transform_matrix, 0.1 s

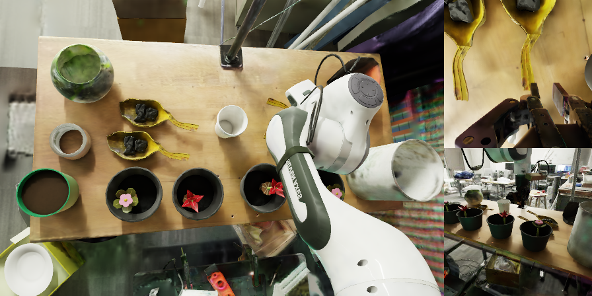R 602 -126 125, -3 -2 -100, -96 27 2, 19. Camera 444 211 842, 16 -21 -97, -2 -98 21
matrix: -0.269 -0.963 -0.028 0.602 -0.963 0.270 -0.020 -0.126 0.027 0.021 -0.999 0.125; gripper: 0.019

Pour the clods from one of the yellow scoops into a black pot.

matrix: -0.260 -0.966 -0.004 0.613 -0.966 0.260 0.003 -0.131 -0.002 0.005 -1.000 0.121
